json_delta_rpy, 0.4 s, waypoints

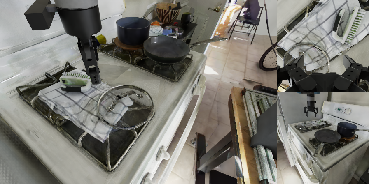R 595 333 140, -1 0 -100, 78 -62 0, 85. Camera 339 515 362, 37 -59 -71, -83 -56 3

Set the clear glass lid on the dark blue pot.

{"arm": {"position": {"x": -98.3, "y": -19.2, "z": -13.6}, "rotation": {"roll": -0.1, "pitch": 0.0, "yaw": 14.7}}}
